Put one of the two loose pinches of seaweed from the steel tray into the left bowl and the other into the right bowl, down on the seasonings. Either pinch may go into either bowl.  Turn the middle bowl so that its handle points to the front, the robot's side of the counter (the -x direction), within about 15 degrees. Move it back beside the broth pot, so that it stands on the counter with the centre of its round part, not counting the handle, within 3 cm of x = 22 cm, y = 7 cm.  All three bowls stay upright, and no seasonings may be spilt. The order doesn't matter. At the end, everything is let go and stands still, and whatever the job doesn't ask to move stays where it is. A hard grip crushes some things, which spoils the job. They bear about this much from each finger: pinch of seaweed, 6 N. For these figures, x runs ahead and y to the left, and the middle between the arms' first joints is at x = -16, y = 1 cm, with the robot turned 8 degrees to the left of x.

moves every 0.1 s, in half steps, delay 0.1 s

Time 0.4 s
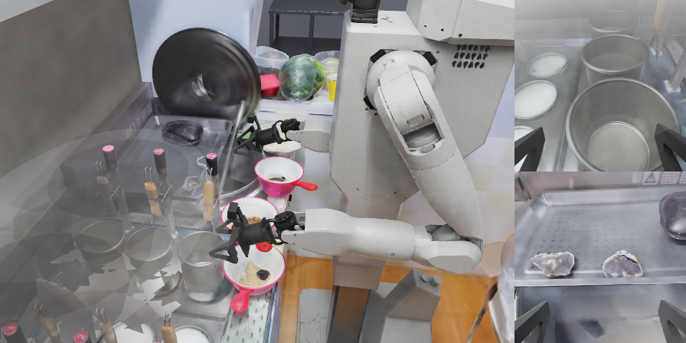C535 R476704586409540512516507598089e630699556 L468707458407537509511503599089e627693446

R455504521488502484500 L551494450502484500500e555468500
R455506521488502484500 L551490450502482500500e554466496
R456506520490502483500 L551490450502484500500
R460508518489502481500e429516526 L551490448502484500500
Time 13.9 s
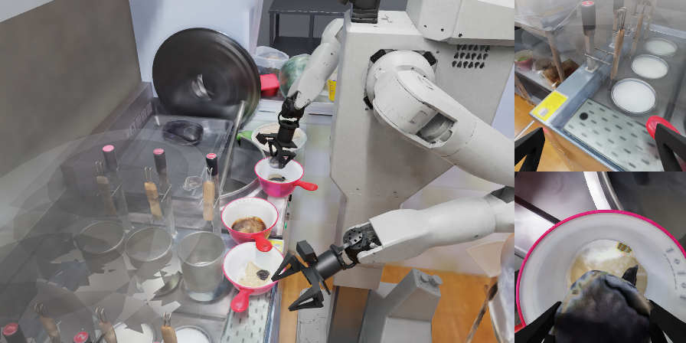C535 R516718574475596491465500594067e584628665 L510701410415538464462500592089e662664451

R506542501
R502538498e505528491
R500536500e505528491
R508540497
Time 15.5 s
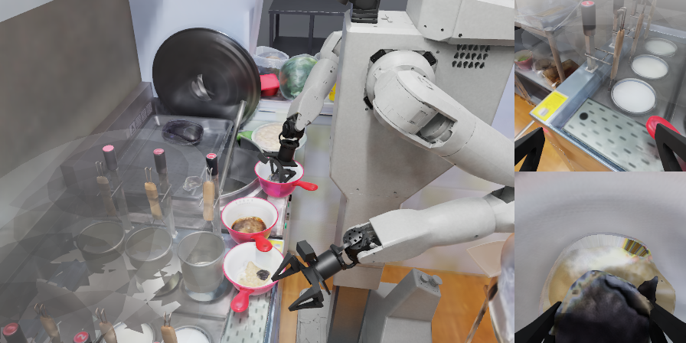C535 R517737575476597491465500594067e585638661 L510701410415538464462500592089e662664451

R500504498500500500520
R499502496500500500511
hold
hold
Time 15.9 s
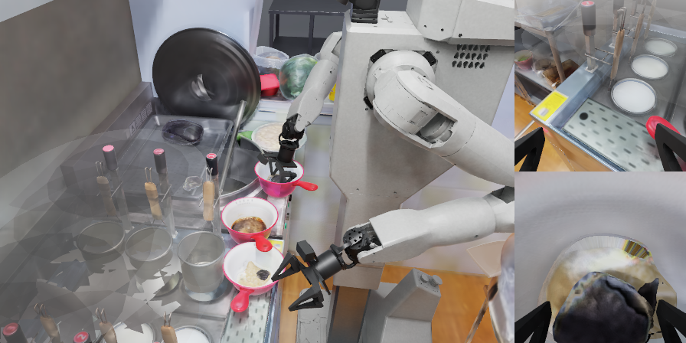C535 R517737574475597491465500594086e584639661 L510701410415538464462500592089e662664451

hold
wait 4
R500484500
R500468502
R500430500
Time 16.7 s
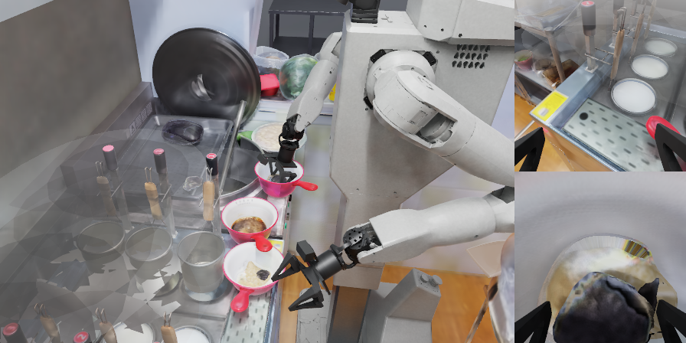C535 R518736574477597491465500594086e585637662 L510701410415538464462500592089e662664451

R495396505
R484382490499492504479
R482388474497484507479
R483424452495476505489
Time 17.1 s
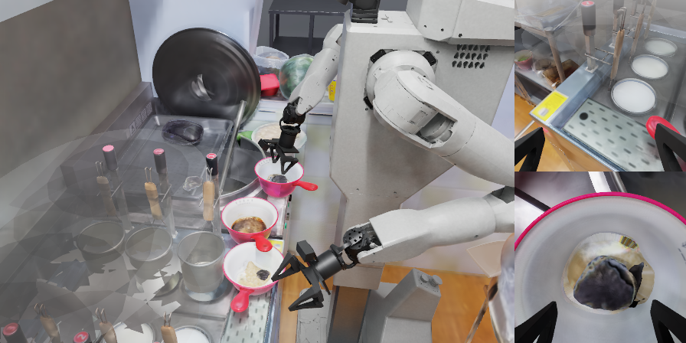C535 R517717572476597489461500592064e585633663 L510701410415538464462500592089e662664451

R483456436493470505500
R479484426491466505500
R479494424491466505500
R477498427493466505500
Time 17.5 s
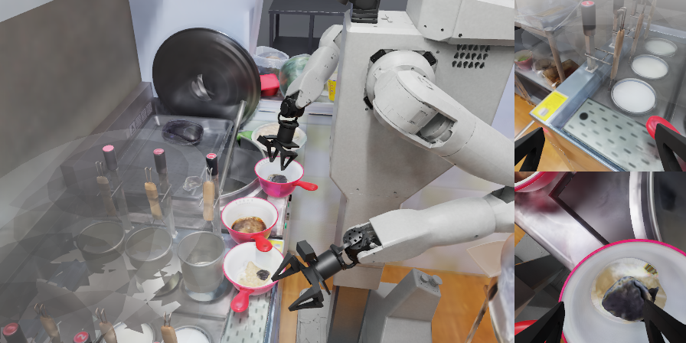C535 R515711558478595478441505581064e579635662 L510701410415538464462500592089e662664451

R477496427493466505500
R477496425491466507500
R475496427491464507500e424508477
R477496427493464505500e418502476
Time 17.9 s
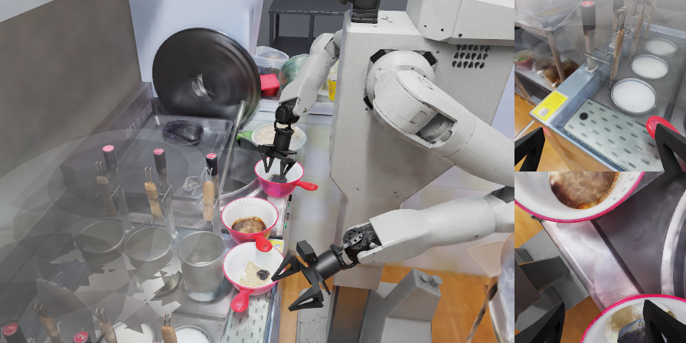C535 R513713544482593468424507564064e568641657 L510701410415538464462500592089e662664451

R468490422493462507500e411502470
R458486419492462511500
R466490420491464509500
R475496425493466507500
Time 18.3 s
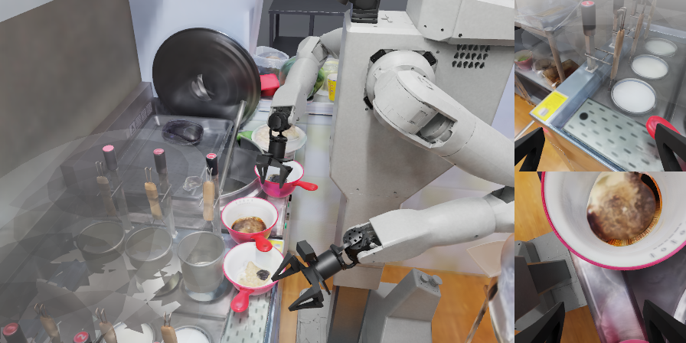C535 R509712529489590458410508542064e553642651 L510701410415538464462500592089e662664451

R475496427493466507500
R473490423491464507500
R471490425491466507500
R470492430493468507500e442514452
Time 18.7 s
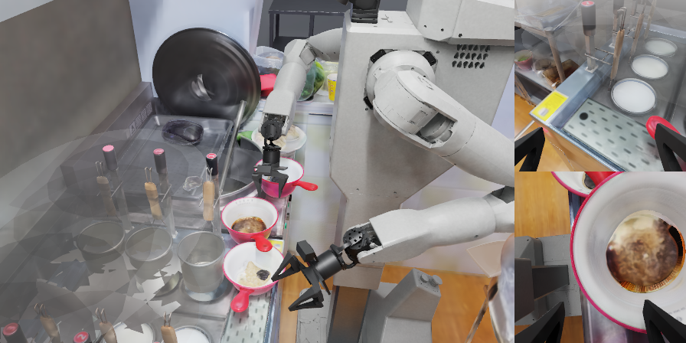C535 R507713515498588452402508519064e540643643 L510701410415538464462500592089e662664451

R474494433493470507500e453520452
R485502440493474505500
R498506446494474501500
R485496454495478505500e468514462
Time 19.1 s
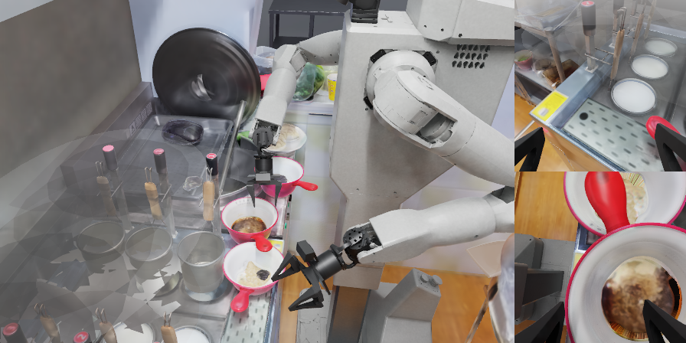C535 R506714504507585448400507498064e530645635 L510701410415538464462500592089e662664451

R473488455495480507500e477520465
R486496460494484503500
R503508467498484500500
R497502468496486503500
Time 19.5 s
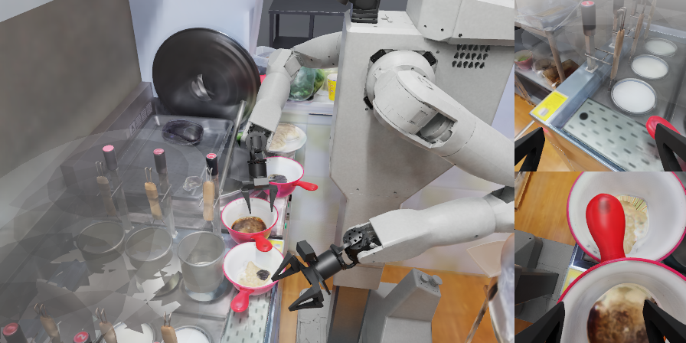C535 R502713496510584447401503486064e525647628 L510701410415538464462500592089e662664451

R490496471496486503500e492522475
R486494476496488503500e499528476
R492500475496492503500
R509510480500490498500
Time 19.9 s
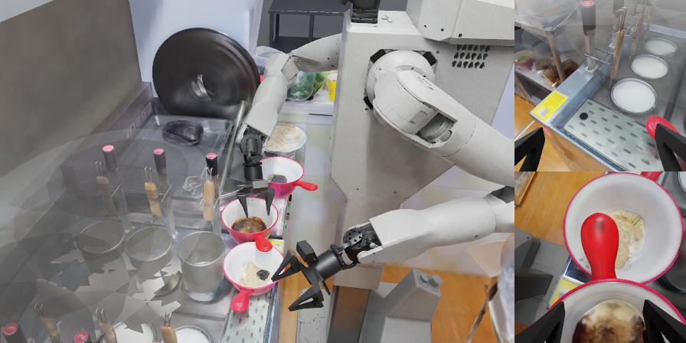C535 R499712491513583446402501478064e523650624 L510701410415538464462500592089e662664451

R499500482498490500500
R492496489e506520489
R489494492499496504500e509524491
R498502486498496500500
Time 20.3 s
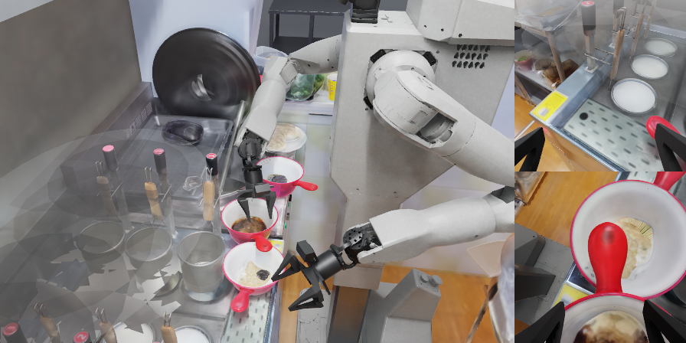C535 R498711488514582445404498474064e522652621 L510701410415538464462500592089e662664451

R508512489500492498500
R500500484498492500500
R494494489e501512490
R493494497e505512495
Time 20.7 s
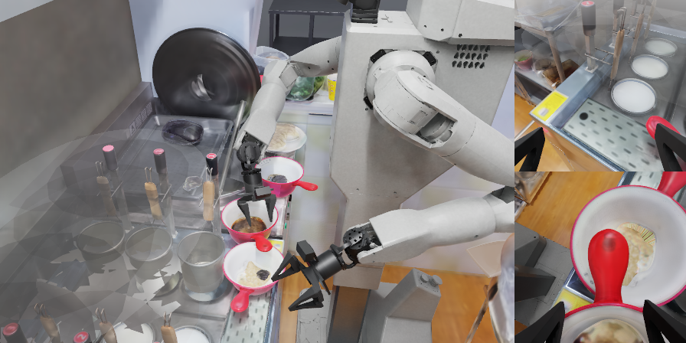C535 R500713486519582446405501468064e522654619 L510701410415538464462500592089e662664451

R496498499
R505506503
R502502502
hold
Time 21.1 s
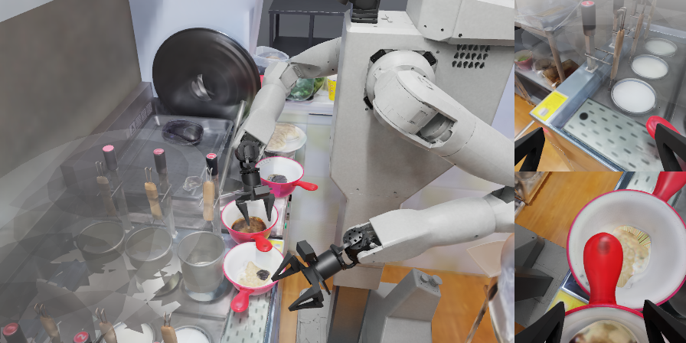C535 R499713486518582445405500469064e522655618 L510701410415538464462500592089e662664451

hold
R499508496
R503514492
R506524485500502502500
R511532478e515536480
R511532478e517540477
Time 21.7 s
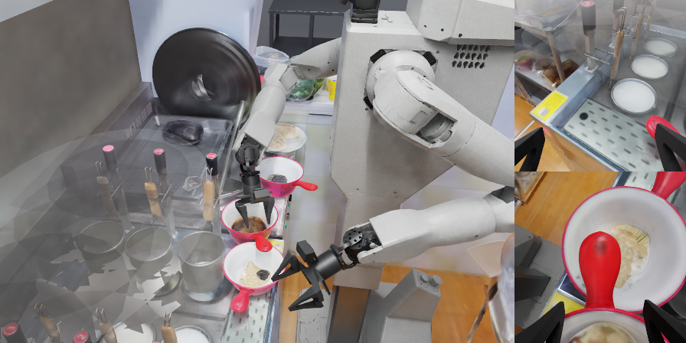C535 R499716484516583446405498470064e523658616 L510701410415538464462500592089e662664451

R515532480
R510524482
R504520483
R502518486
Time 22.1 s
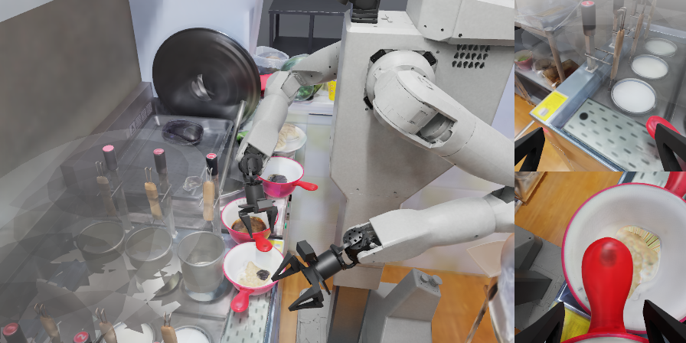C535 R501722481517583446405500470064e525663613 L510701410415538464462500592089e662664451

R506518485e512524484
R506514485e514526484
R510516486
R507508491
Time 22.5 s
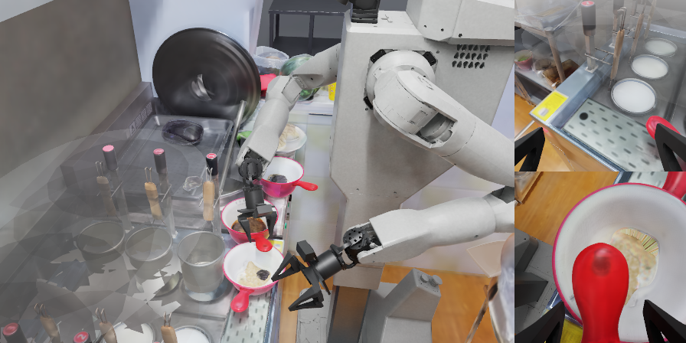C535 R501725479516582445405499470064e526666611 L510701410415538464462500592089e662664451

R501506494
R501510492
R503512490
R505512489
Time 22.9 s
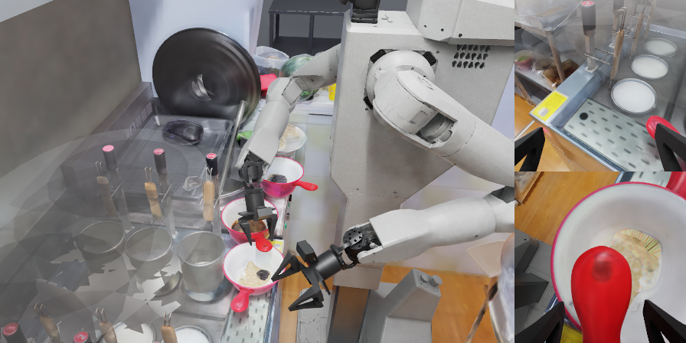C535 R501726478516582446405499470064e527667610 L510701410415538464462500592089e662664451

R505506493500500500460e511516492
R501502496500502500460e509514495
R506502497500502498460
R502500498500500498460
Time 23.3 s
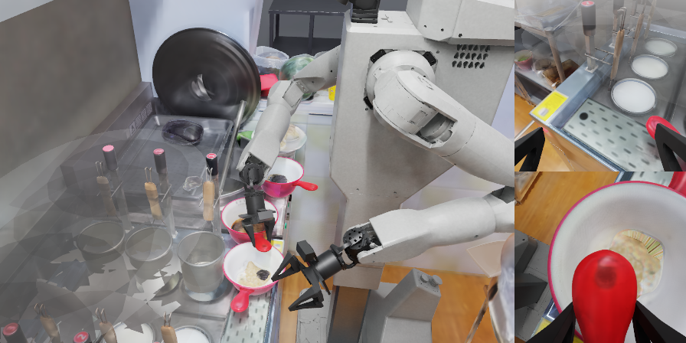C535 R501727477516583446404499471045e528669609 L510701410415538464462500592089e662664451

R502498498500500498460
R502498498500500498460
R502498498
hold
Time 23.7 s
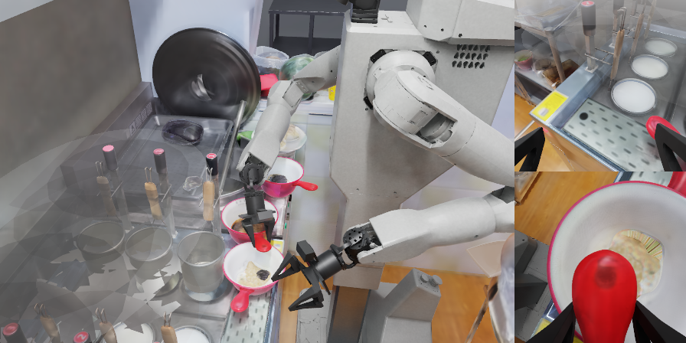C535 R501727477516583446404499471045e528669608 L510701410415538464462500592089e662664451

R504500497
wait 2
R504492499
R506484499498498500490
R513484504498490500490
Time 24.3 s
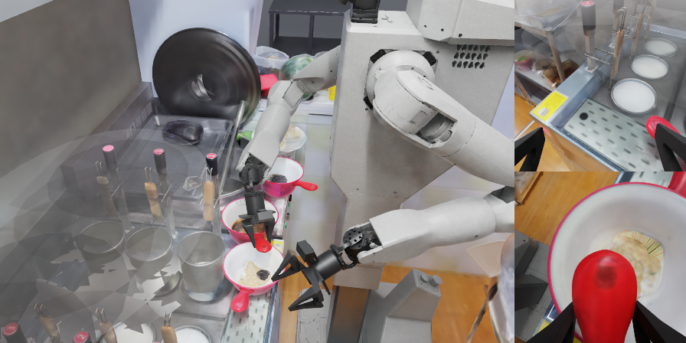C535 R502727477517582446404500470045e527668608 L510701410415538464462500592089e662664451

R516484510498484500490
R515486522498476502490
R519492532501470504490
R520492538501466506490e498486516
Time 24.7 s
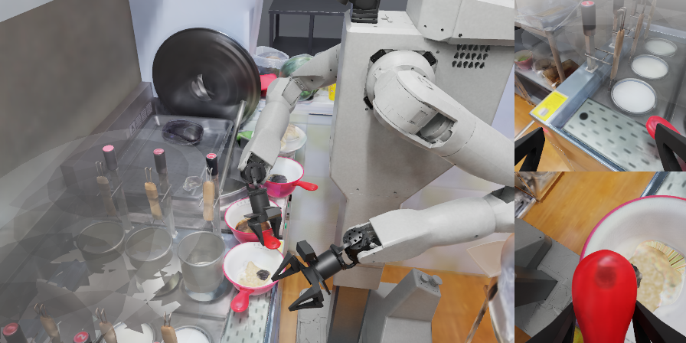C535 R509726480528581449411502454045e526666610 L510701410415538464462500592089e662664451

R520492538499466506490e506494515
R522496537497468505490
R528500540498466502490
R522498543500466502490e506496515
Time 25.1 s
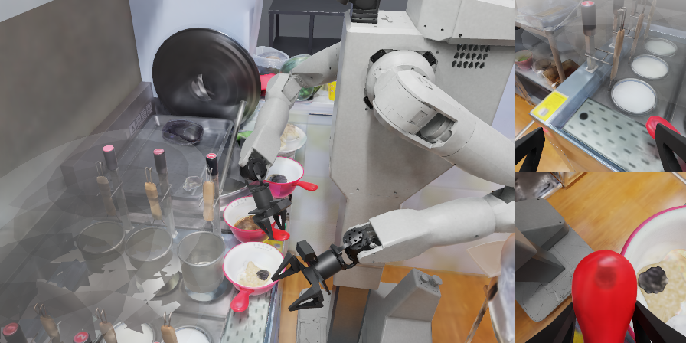C535 R516725487539581457426501433045e526664613 L510701410415538464462500592089e662664451

R515496544501466504490e514504514
R515502544499468504490
R521502545498466502490
R517500550498466502490
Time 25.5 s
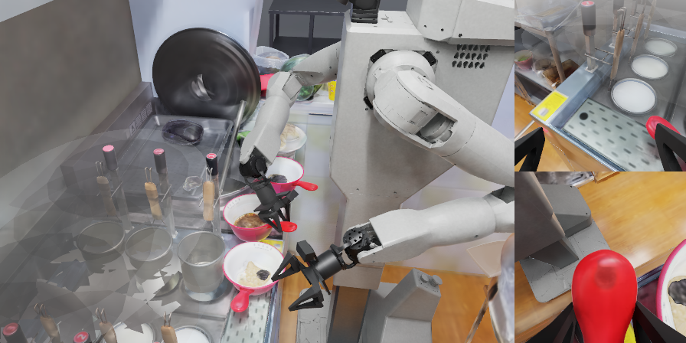C535 R521725496549581469445501416045e527663615 L510701410415538464462500592089e662664451

R509496551501468504490e518506516
R501496532501482504490e525520508
R505502521498486502490
R514506528498480500490
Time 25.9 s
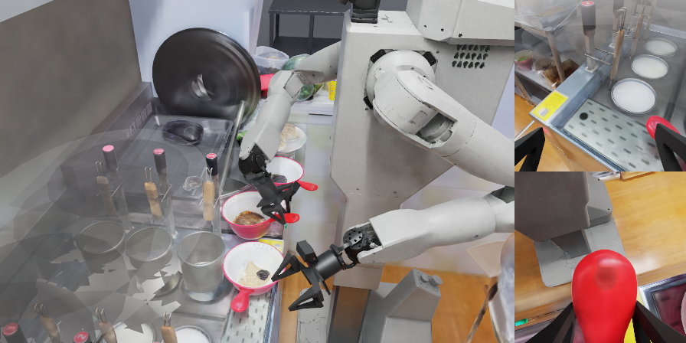C535 R522725504552582478460501408045e528663618 L510701410415538464462500592089e662664451

R508502529498480500490
R501498520498488502490e509504507
R496500517500490502490e511506505
R498504514498492502490
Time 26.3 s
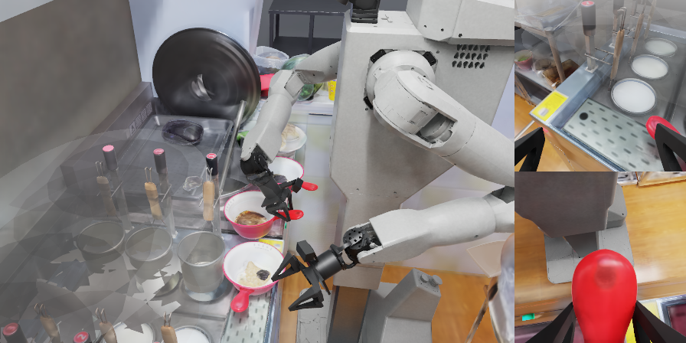C535 R524725509555582484471501404045e529663619 L510701410415538464462500592089e662664451

R500508514498492502490
R498508512498494502490
R497510507
R494514503
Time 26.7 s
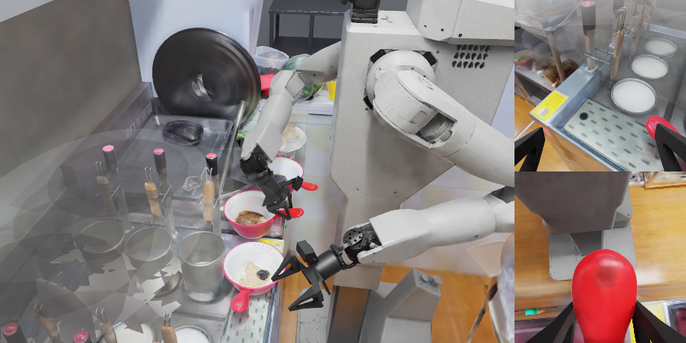C535 R525725511556582486476500403045e530663619 L510701410415538464462500592089e662664451

R496512501
R496510501
R494506501
R494506501
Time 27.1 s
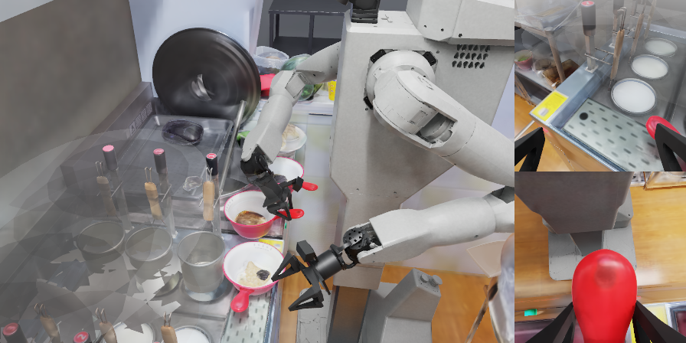C535 R525726511556582486476500403045e530663619 L510701410415538464462500592089e662664451

R494506501
R496504501
hold
hold
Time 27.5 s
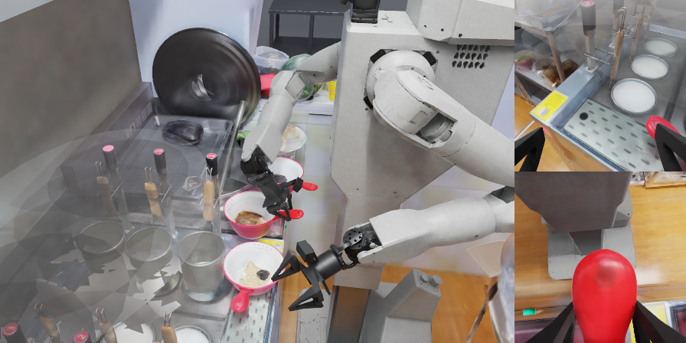C535 R525727511555582486476499403045e530663619 L510701410415538464462500592089e662664451

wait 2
R500500500500500500526
R500500500500500500527
R500500500500500500524
R502498500500500498506
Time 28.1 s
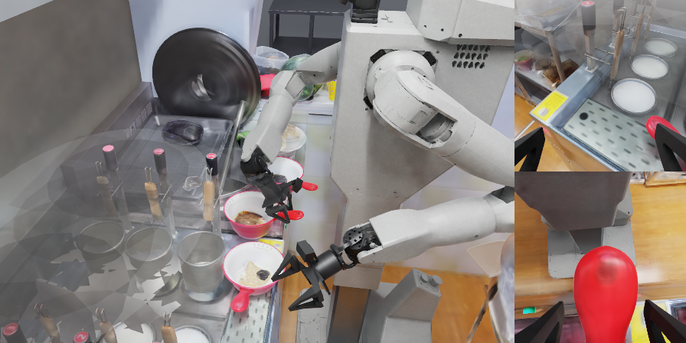C535 R525727511555582486476500403070e530664619 L510701410415538464462500592089e662664451

hold
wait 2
R502478500
R502458500
R494428511500506502500
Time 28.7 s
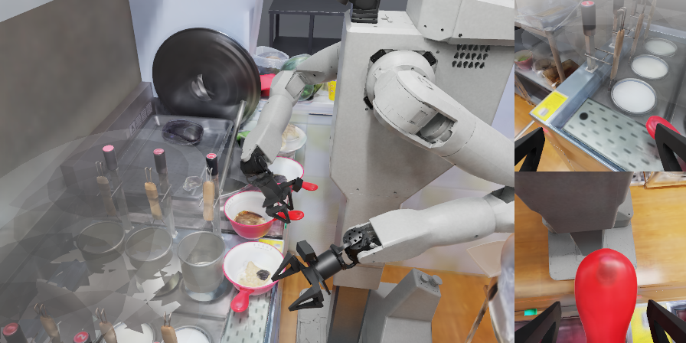C535 R526725511557581486476500403070e530662621 L510701410415538464462500592089e662664451

R483408525500514502500
R479426535500518502500
R481458537502516502500
R490482528502512502500e505468534
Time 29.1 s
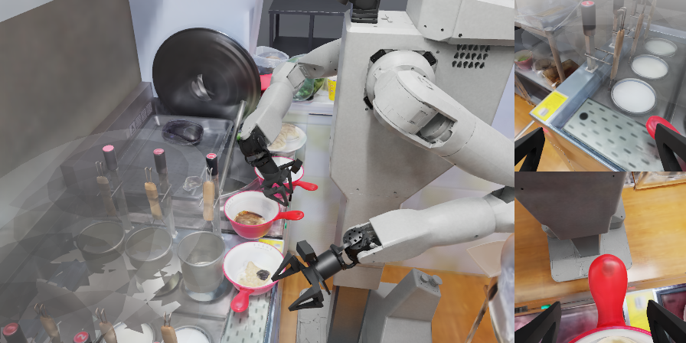C535 R523710515554582480466499406070e531657626 L510701410415538464462500592089e662664451

R497490519500508500500e499472524
R492486513500506502500
R487484510500506502500
R493488509
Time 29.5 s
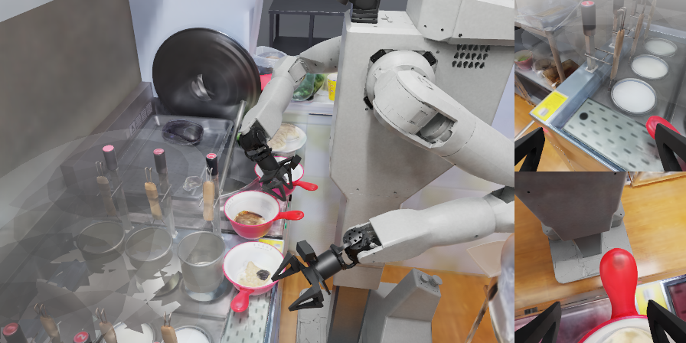C535 R523709518553582478462500408070e532653631 L510701410415538464462500592089e662664451

R495490511500504502500
R495492507
R495494505
R494496501
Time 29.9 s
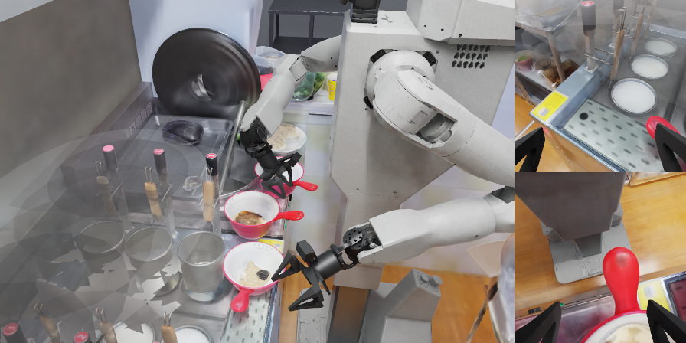C535 R523708519553582477460500408070e533652632 L510701410415538464462500592089e662664451

R494498501
R496498501
hold
hold
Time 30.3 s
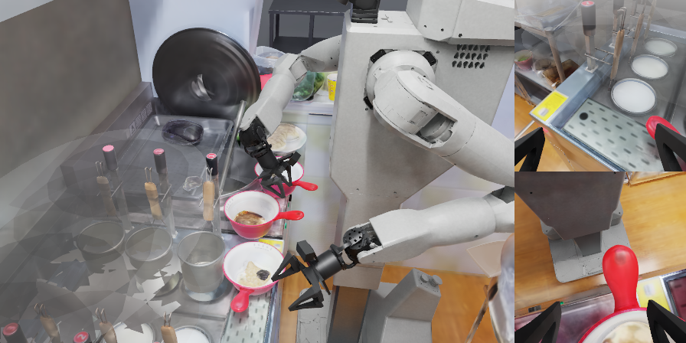C535 R522708519552582477460500408070e533652632 L510701410415538464462500592089e662664451

hold
R490500503500504500520
R483500509502508500520
R462500520504516501512
R446500530504522501500
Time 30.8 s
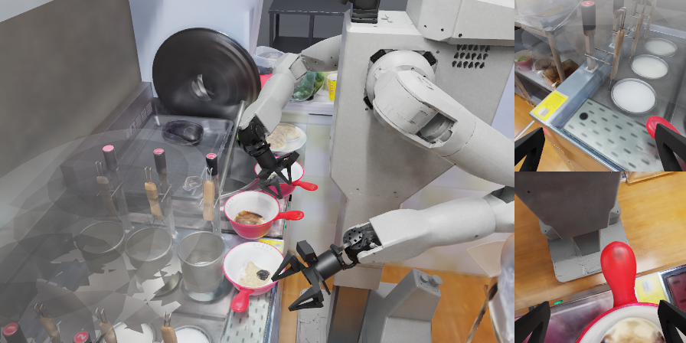C535 R519707520551583475456500410089e533651633 L510701410415538464462500592089e662664451

R434500536505526503500
R433500538507526503500
R437500537507526503500
R434500536507528503500
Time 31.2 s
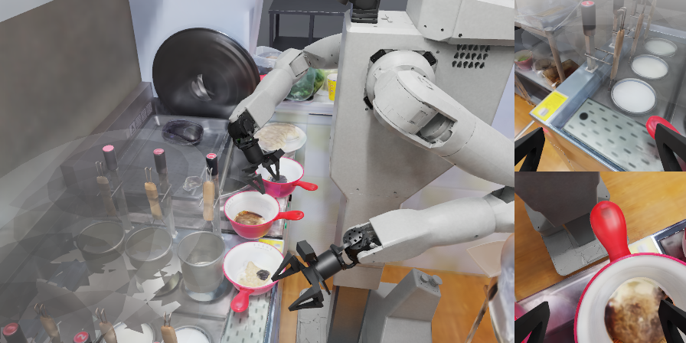C535 R506707526544585470440502420089e535648637 L510701410415538464462500592089e662664451

R434500536506528501500
R434500536504526501500
R434500536505526503500
R434500536507526503500
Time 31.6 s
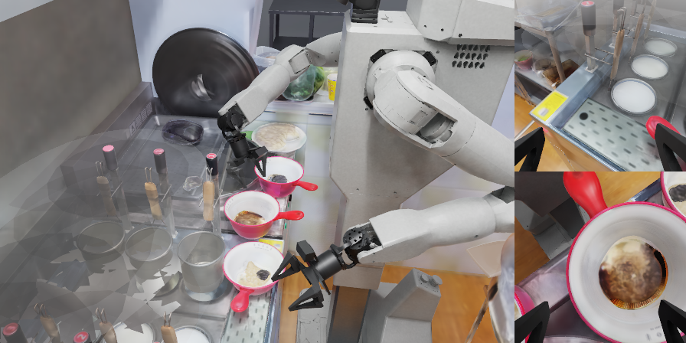C535 R493707533536587465426503433089e536646639 L510701410415538464462500592089e662664451

R434500536506526501500
R434500534504526501500
R434502536505526503500
R436504535507526503500
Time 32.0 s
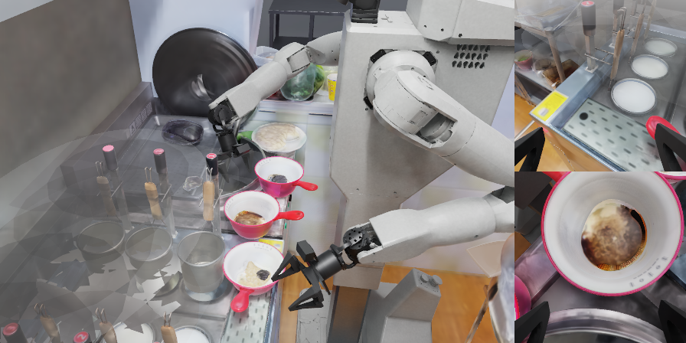C535 R479707539527589463415504447089e536645640 L510701410415538464462500592089e662664451

R436504535507528503500
R434502534505526503500
R434502534504526501500
R436504534504526501500e497510490
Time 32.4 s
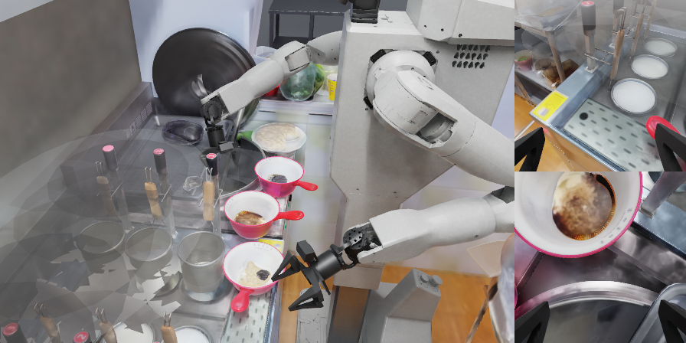C535 R466707547518591462406504465089e535644640 L510701410415538464462500592089e662664451

R436504532505526503500e497512490
R440508529504526501500
R449518528506522499500
R449514528506522501500
